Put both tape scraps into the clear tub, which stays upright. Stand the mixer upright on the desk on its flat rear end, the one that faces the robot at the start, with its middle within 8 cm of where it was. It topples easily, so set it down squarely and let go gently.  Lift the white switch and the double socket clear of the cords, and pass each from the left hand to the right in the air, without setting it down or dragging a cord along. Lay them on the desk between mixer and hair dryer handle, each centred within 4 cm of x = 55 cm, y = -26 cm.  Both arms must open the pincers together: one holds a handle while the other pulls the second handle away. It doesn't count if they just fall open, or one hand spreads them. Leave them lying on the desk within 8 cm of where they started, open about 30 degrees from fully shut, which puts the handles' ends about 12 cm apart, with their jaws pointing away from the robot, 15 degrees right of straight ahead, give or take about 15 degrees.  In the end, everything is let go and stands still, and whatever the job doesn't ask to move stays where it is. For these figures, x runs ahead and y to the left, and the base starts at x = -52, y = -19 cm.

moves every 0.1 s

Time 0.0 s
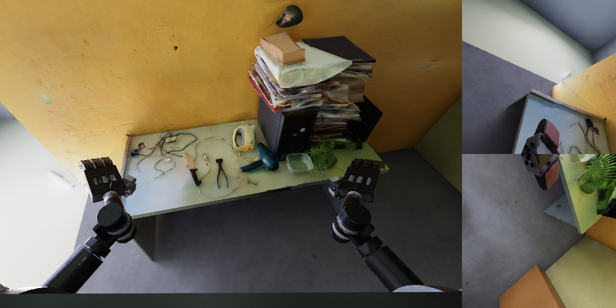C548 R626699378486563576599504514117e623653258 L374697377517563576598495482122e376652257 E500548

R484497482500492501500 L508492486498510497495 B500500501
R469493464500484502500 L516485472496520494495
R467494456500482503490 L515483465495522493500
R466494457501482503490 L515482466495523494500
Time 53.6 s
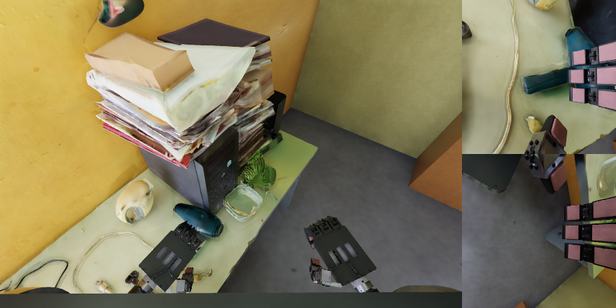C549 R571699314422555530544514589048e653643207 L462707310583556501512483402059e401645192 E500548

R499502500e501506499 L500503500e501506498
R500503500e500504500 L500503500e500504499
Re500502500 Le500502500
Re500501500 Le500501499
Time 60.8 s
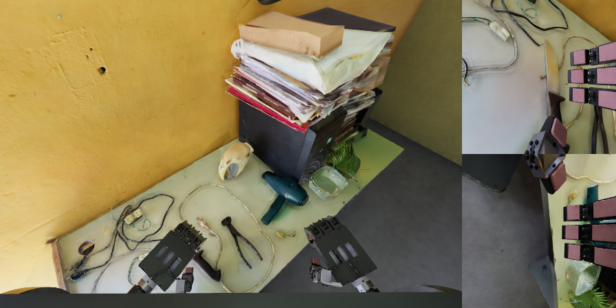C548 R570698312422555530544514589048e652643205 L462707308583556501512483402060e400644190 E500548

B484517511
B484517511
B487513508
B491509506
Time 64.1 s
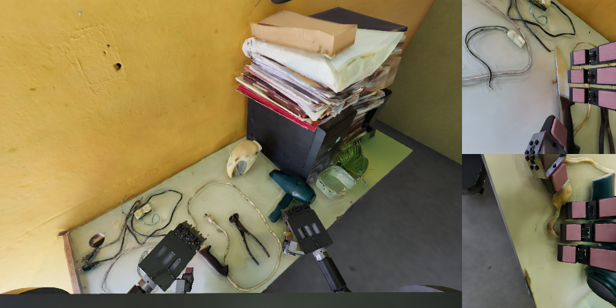C548 R561725340419549534547518587031e630657230 L465707307583556501513483402060e405645188 E500548

R500501499500500500491
R500501500500500500490
hold
R501499502
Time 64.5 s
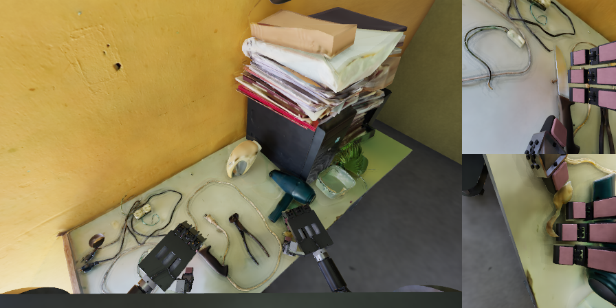C548 R561724339419548534547518587020e631657231 L465707307583556501513483402060e405645188 E500548

R500500500 B500500500
R500500500500500500500
R498497498
hold
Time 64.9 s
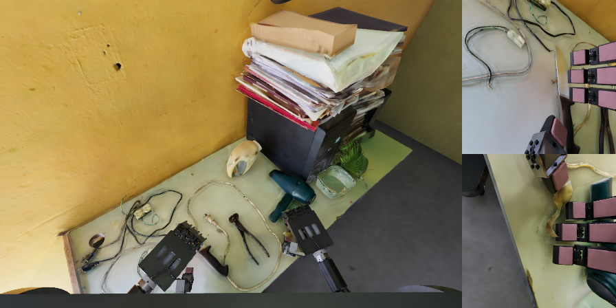C548 R560724338419548533547518587020e632656230 L465707307583556501513483402060e405645188 E500548

R501497502
R502494505
R503487501
R503480497
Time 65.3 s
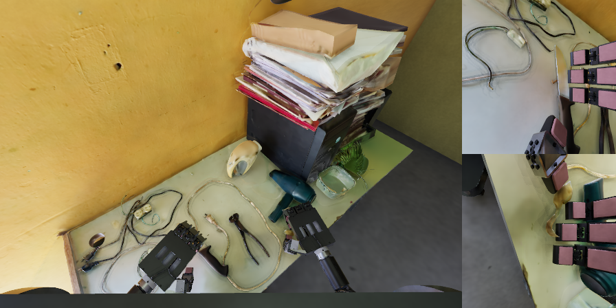C548 R561719339419548533546518587020e632656228 L465707307583556501513483402060e405645188 E500548

R503478495
R504478495
R503487497
R502497499
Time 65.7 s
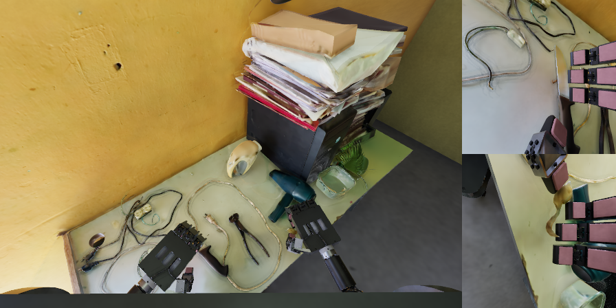C548 R562712337419548533546518587020e634655222 L465707307583556501513483402060e405645188 E500548

hold
hold
hold
hold
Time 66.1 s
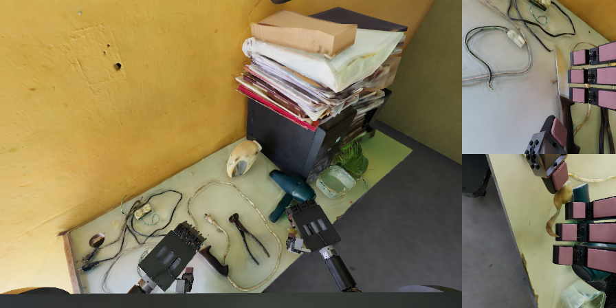C548 R562712337419548533547518587020e634655222 L465707307583556501513483402060e405645188 E500548

hold
hold
R511487505500498499500
R523473510499496500500
R530469513499496501500
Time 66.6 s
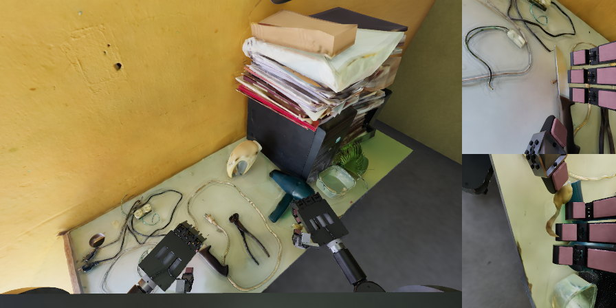C548 R568705340418548529543519588020e638654220 L465707307583556501513483402060e405645188 E500548

R530470514500496501500
R530475518500496500500
R530479522499497500500
R530482527499497500500
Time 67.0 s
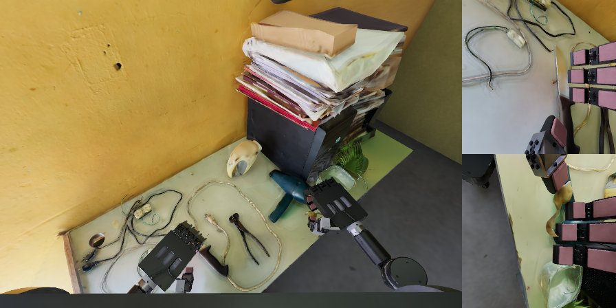C548 R579696347416549524538520590020e641652219 L465707307583556501513483402060e405645188 E500548

R530485529500497500500
R531488531500497500500
R530491532500497500500e529492532
R530495532500497500500e523491532
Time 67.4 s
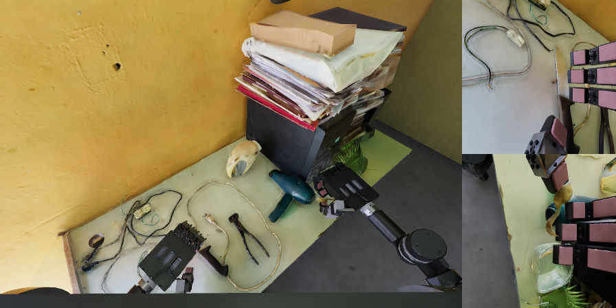C548 R590691359415548519533521592020e650650231 L465707307583556501513483402060e405645188 E500548

R530497531499497501500
R530502531499497500500
R530506532500497500500
R529509532500497501500
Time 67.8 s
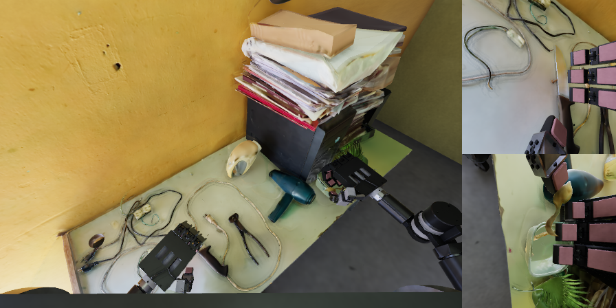C548 R605693374414549514527522594020e652647246 L465707307583556501513483402060e405645188 E500548

R529511532499498501500
R527513530499498501500
R525513528499497501500
R514513518494498503500
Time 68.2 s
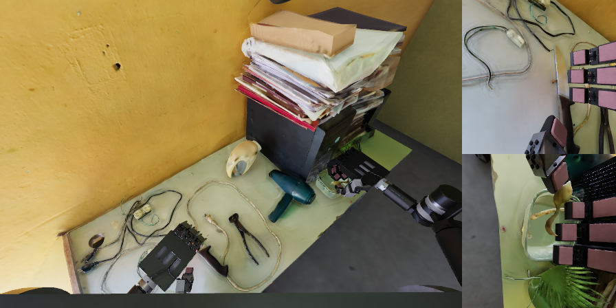C548 R615699385412548508523526594020e650644262 L465707307583556501513483402060e405645188 E500548

R505513508490500504500
R501515503489499504500
R501515502488499504500
R500515503488500504500
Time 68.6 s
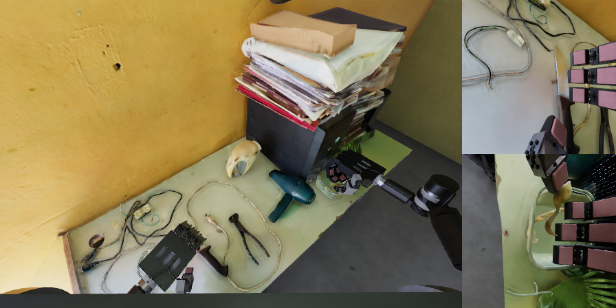C548 R616706386409542500520543588020e650640271 L465707307583556501513483402060e405645188 E500548

R500515502489499504500
R500508502494499502500
R500501502
hold
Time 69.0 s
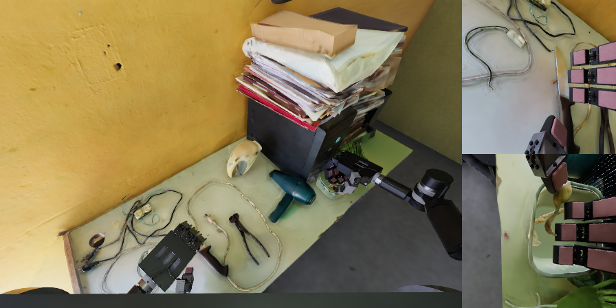C548 R615708387408540496518550585020e649638277 L465707306583556501513483402060e405645188 E500548

hold
hold
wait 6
R500500500500500500510
R500500500500500500510
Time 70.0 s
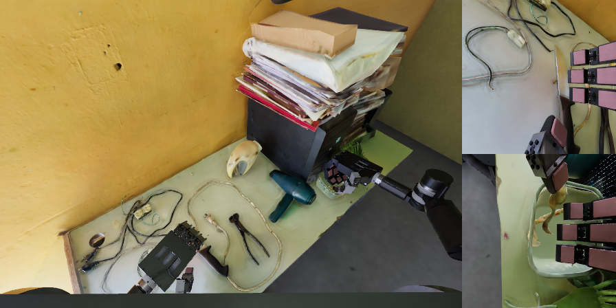C548 R615708387408540496518550585027e649638277 L465707307583556501513483402060e405645188 E500548

hold
hold
hold
hold
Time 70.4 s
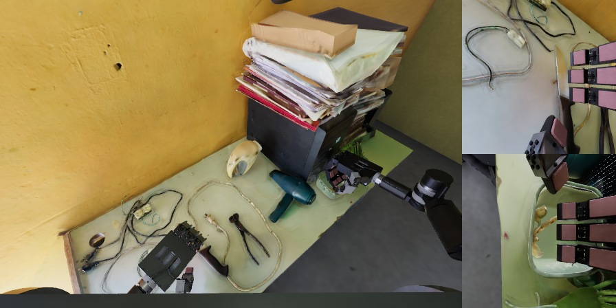C548 R615708387408540496518550585029e649638277 L465707306583556501513483402060e405645188 E500548

hold
R500490500501500499509
R500480500503500499509
R501478498506500498500
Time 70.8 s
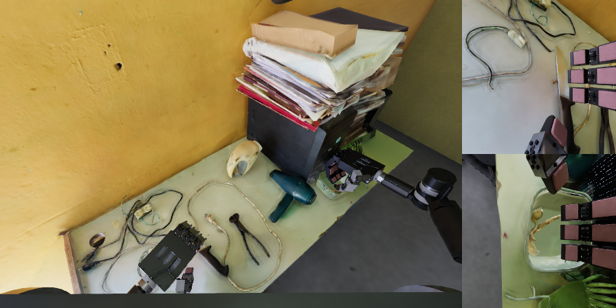C548 R615702387409541497519547586039e651639273 L465707306583556501513483402060e405645188 E500548

R502478498508501497500
R502479497511501496500
R502479496513500495500
R501489496507500497500
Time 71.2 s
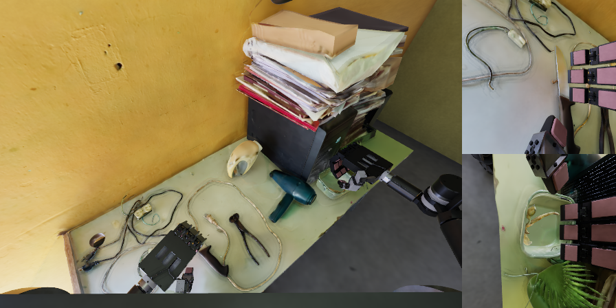C548 R616694386411546505522533592038e654642264 L465707307583556501513483402060e405645188 E500548

R500498498
hold
hold
hold
R491487481 L482499517501496504500
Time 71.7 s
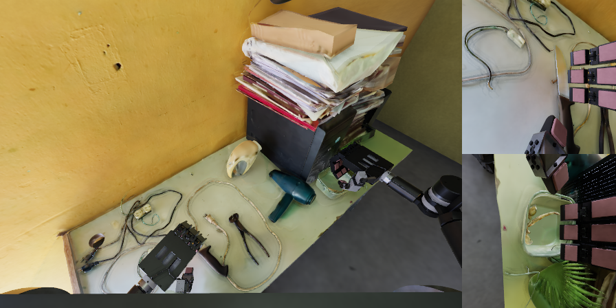C548 R616693386412546505522531592038e654642263 L465707307583556501513483402060e405645188 E500548

R483473462500498500500 L463497534501491508500
R471480457502490496500 L458495540502490509500
R462489460503484493500 L458495540502491509500
R455492465502482493500 L458496540502490508500
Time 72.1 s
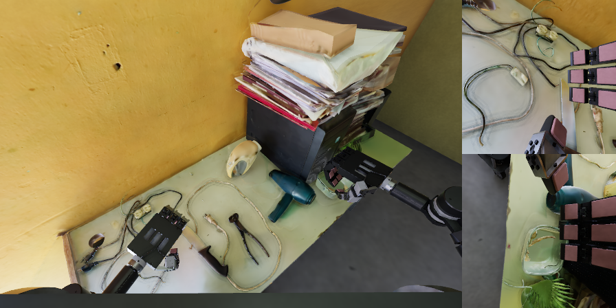C548 R601684367415551492508529595038e662642251 L446705324573567515531487406059e404648195 E500548

R453494468502481493500 L457496540502490509500
R450493476502481494500 L458496539501490508500e512507523
R448493482502482494500 L457495541502490509500e515506526
R444493490503482494500 L457496541502490509500
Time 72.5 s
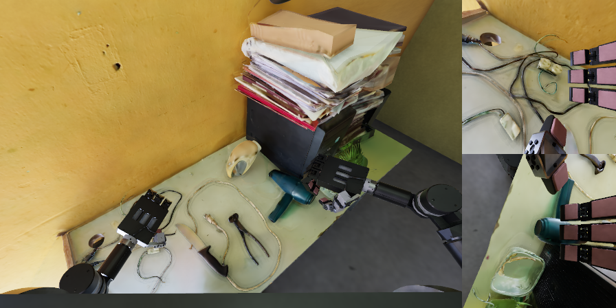C548 R583682358424559473487527596038e660642255 L429704338562574525544493411059e408650204 E500548

R442493496503482494500 L459496540501490508500
R440491499503482494509e478496545 L458495540501490508500
R440491500503482494509e474493547 L458495540502490508500
R466495501502489497500 L471509528501493506500
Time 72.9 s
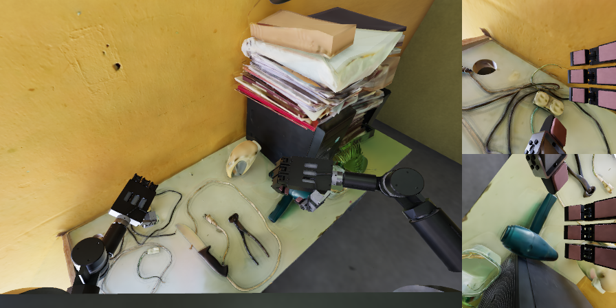C548 R556679356440567456462525589047e650641273 L409703356546581536559502419059e415652219 E500548

R490498501 L483523517501496503500
R499500500 L492516508e473508508
L498504502
hold
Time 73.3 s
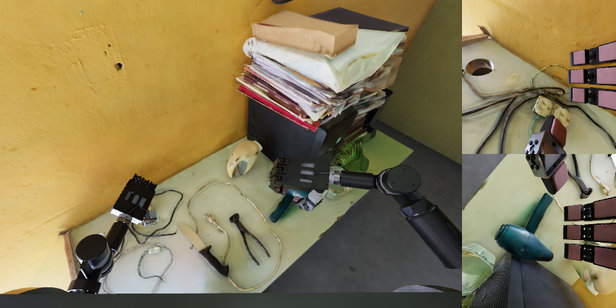C548 R555679356440567456461525589047e649640274 L406708359544582537560504420059e408654222 E500548

hold
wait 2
L500507502
L501514504
L501516505
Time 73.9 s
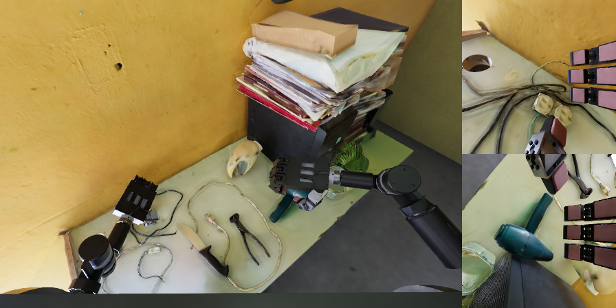C548 R555679356440567456461525589047e649640274 L406712360544582537561503421059e401655224 E500548

L501515504
L500513503
L499512501
L499513501
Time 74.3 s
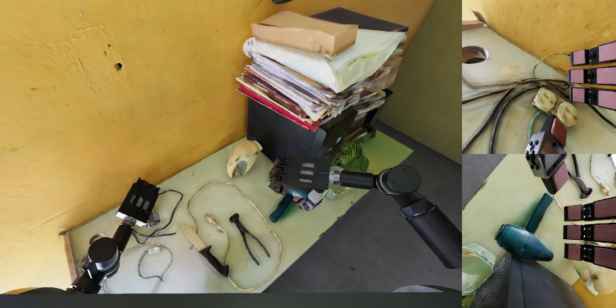C548 R555679356440567456461525589047e649640274 L407718361544581537561503421059e389657228 E500548

L500515501
L499509501
L499503500
L500501500500501500490
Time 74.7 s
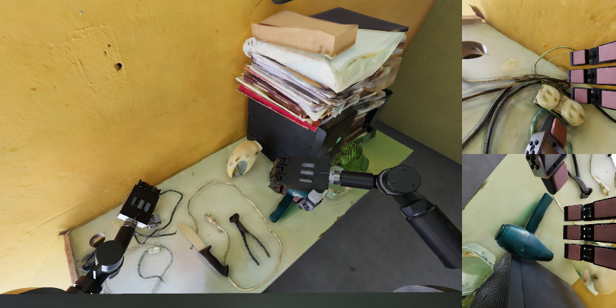C548 R555679356440567456461525589047e649640274 L406721361544582537560504420054e384657231 E500548

L501501500500501500490
L500501500500500501493
L500501500500500500490
L500501500500500500492
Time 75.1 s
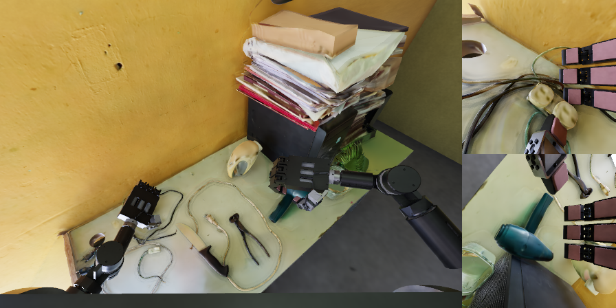C548 R555679356440567456461525589047e649640274 L407721361544582537560504420041e384657231 E500548

L500500500500500501491
hold
hold
hold
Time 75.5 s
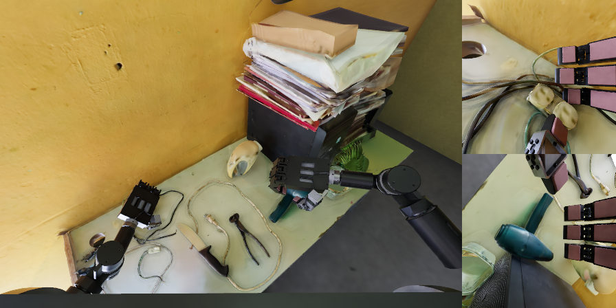C548 R555679356440567456461525589047e649640274 L407721361544582537560504420031e385657231 E500548

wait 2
L500497500
L500493500
L501488498
L502485496
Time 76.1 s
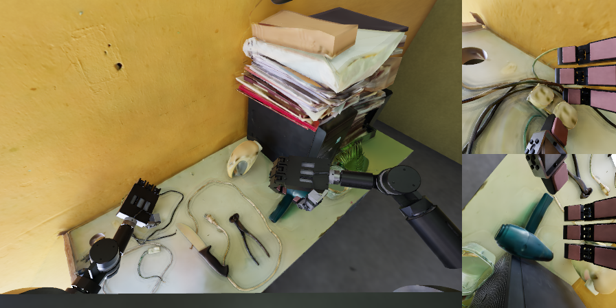C548 R555679356440567456461525589047e649640274 L407717361543582537559505420032e390657228 E500548

L503485494
L503485494
L503485493
L503485493e545491490
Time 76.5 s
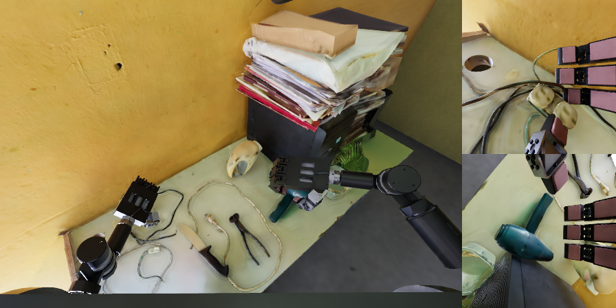C548 R555679356440567456461525589047e649640274 L408710359543582537559505420032e404655222 E500548

L502492496e526494495
L501499499
hold
hold
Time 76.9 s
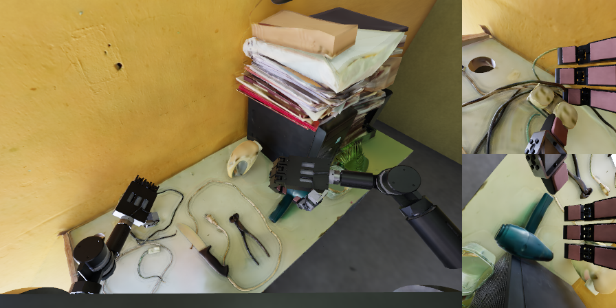C548 R555679356440567456461525589047e649640274 L408709358544582537560504420032e409653221 E500548

L499507502
L498514505
L497515505
L497513505
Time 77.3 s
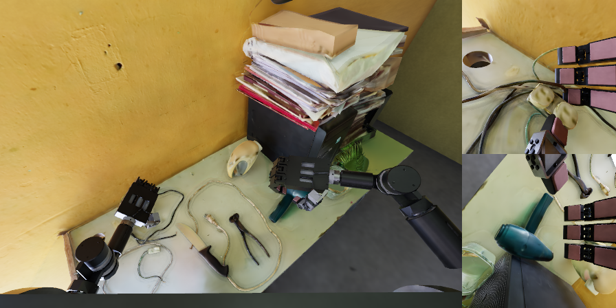C548 R555679356440567456461525589047e649640274 L408713359544582537560504420032e398656223 E500548

L497510504e468504513
L497508504e479502511
L498508503
L498508504
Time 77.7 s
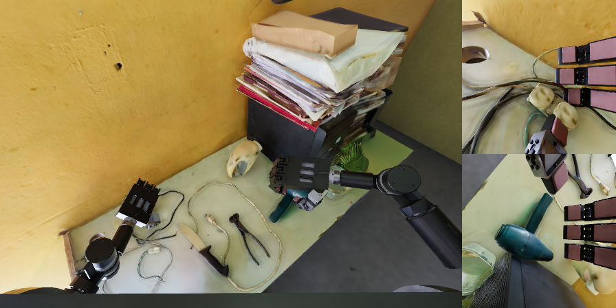C548 R555679356440567456461525589047e649640274 L407718361544582537560504420031e386657229 E500548

L499510503
L499511501
L499505501
hold
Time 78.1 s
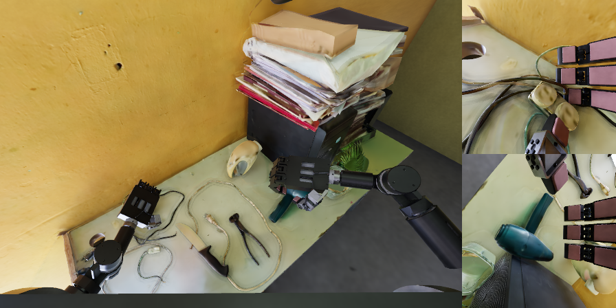C548 R555679356440567456461525589047e649640274 L406721361544582537560504420031e382657232 E500548

L500499500500500499510
L500498500500500499509
L500498500500500500511
L500499500500500500509
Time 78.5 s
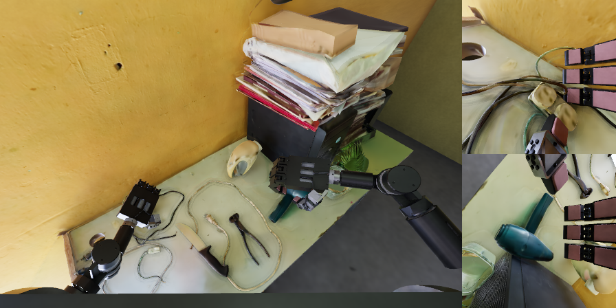C548 R555679356440567456461525589047e649640274 L406720361544582537560504420049e383657231 E500548

L500500500500500500512
L500500500500500500508
hold
hold
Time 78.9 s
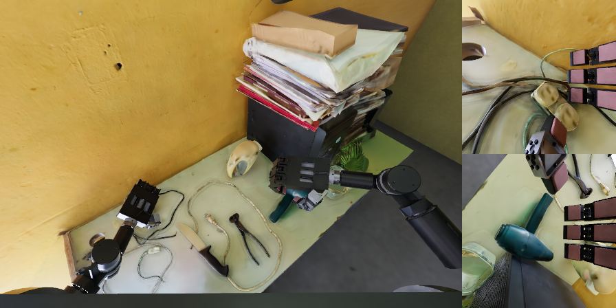C548 R555679356440567456461525589047e649640274 L406720361544582537560504420059e383657231 E500548

hold
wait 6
L504496501
L508491503
L506490502
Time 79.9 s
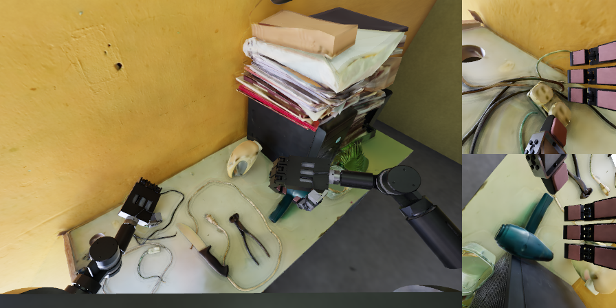C548 R555679356440567456461525589047e649640274 L408717362544582537560504420059e387657230 E500548

L503492501
L501493500
L501492500e534497491
L502492500e542495491
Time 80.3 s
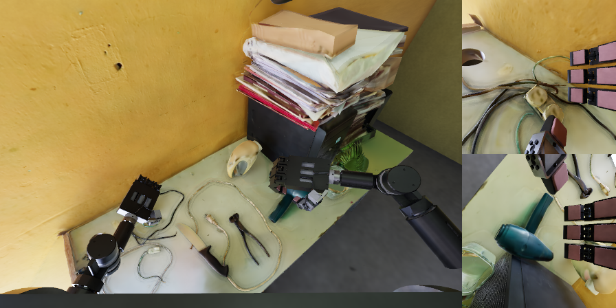C548 R555679356440567456461525589047e649640274 L409713363545581537560503420059e397656227 E500548

L501493499499501501500
L499491498499504503500e532493494
L497491496499505501500e529493493
L497488492499510499500e514496491
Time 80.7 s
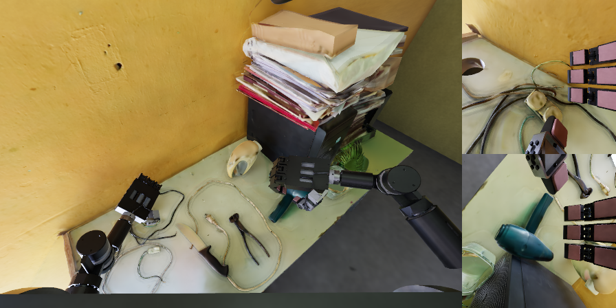C548 R555679356440567456461525589047e649640274 L409710361546583532553503415059e406654225 E500548

L492491487498513502500
L486492482497519505500
L484493478496524506500
L481493477496525507500
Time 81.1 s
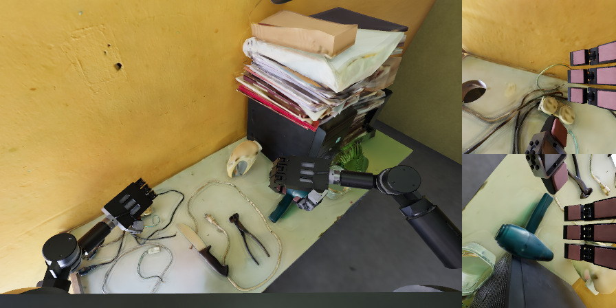C548 R555679356440567456461525589047e649640274 L405707354548587516529501404059e395655222 E500548

L482492478496525506500
L488495488498514503507
L494498499500502501507
hold
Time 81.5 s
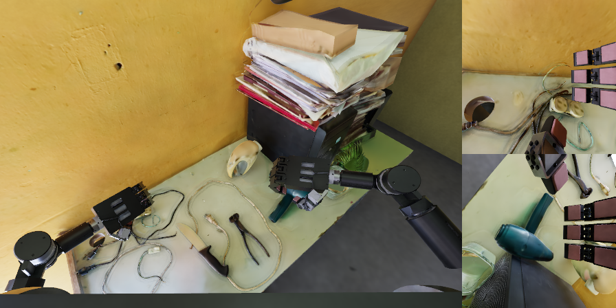C548 R555679356440567456461525589047e649640274 L401705348545589502508499400066e380655222 E500548

hold
hold
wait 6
L503507497
L506514494
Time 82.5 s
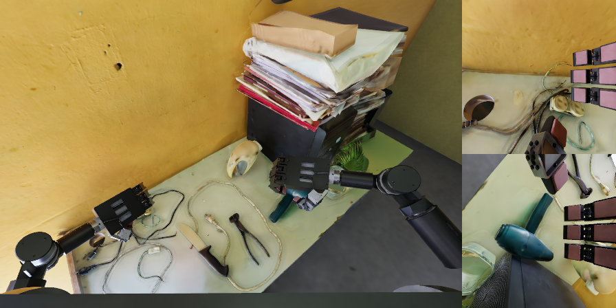C548 R555679356440567456461525589047e649640274 L401707348545589503508499400065e381655222 E500548

L505514495
L502510498
L501508499
L501508500
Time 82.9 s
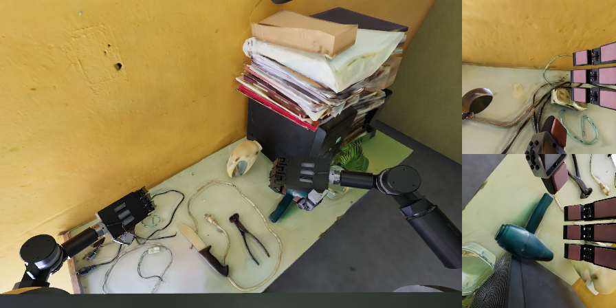C548 R555679356440567456461525589047e649640274 L402711347545589503508499400065e381655221 E500548

L505505503
L509502505
L510501506
L510501507
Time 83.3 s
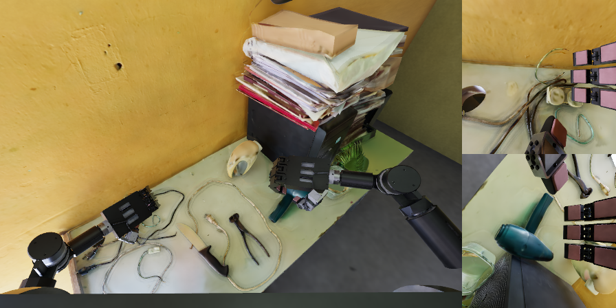C548 R555679356440567456461525589047e649640274 L406712349545589503508499400065e384655223 E500548

L510501507
L511501506
L511500506
L510500506
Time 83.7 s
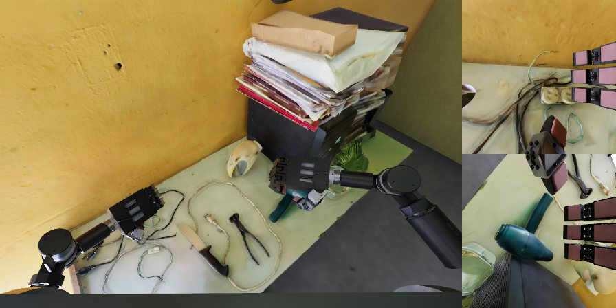C548 R555679356440567456461525589047e649640274 L410712352545589503508499400065e386656226 E500548

L510500507
L511501507
L507488504e499501503
L502475501e497500499
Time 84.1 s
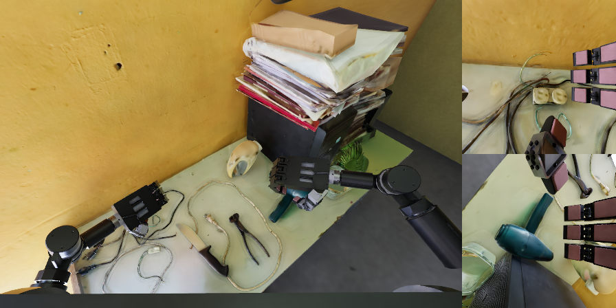C548 R555679356440567456461525589047e649640274 L413710354546589502509498400065e388656227 E500548

L502484511502492497500
L505497521503483494500
L509506524502479492500
L510509526503477490500
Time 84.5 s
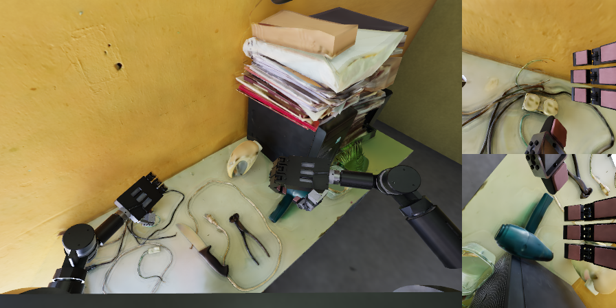C548 R555679356440567456461525589047e649640274 L414707363551584519534501406065e400655228 E500548

L508506515502487494500
L505502503500498498500
hold
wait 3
L490507495501500502500
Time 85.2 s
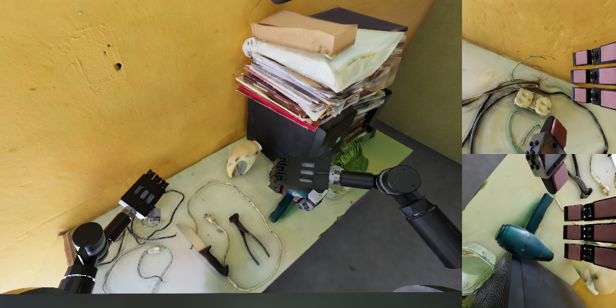C548 R555679356440567456461525589047e649640274 L415709365552582523540501408065e403655230 E500548

L481513490502500504500
L483516490501500503500
L489517492501500502500
L494515496
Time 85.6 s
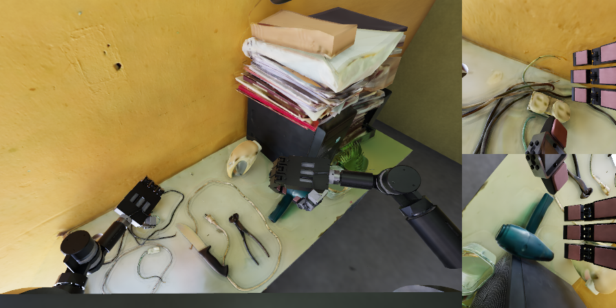C548 R555679356440567456461525589047e649640274 L409715361548584525540505408065e395656227 E500548

L499515498
L500513500
L500513500
L500508500
